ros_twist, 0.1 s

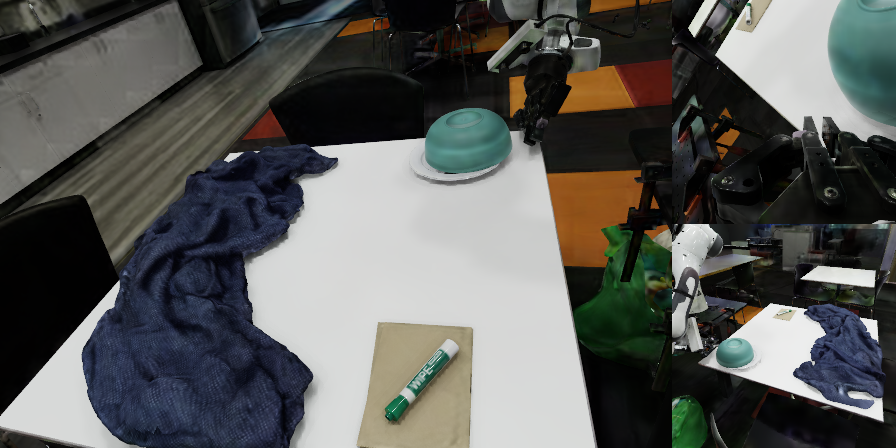R 355 -253 43, 20 87 -45, 55 -48 -68, 14. Camera 433 530 465, 34 -74 -59, -94 -26 -22

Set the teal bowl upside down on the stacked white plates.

twist: {linear: {x: 0.000, y: 0.000, z: 0.000}, angular: {x: 0.00, y: 0.01, z: -0.02}}
gripper: {position: 0.014}
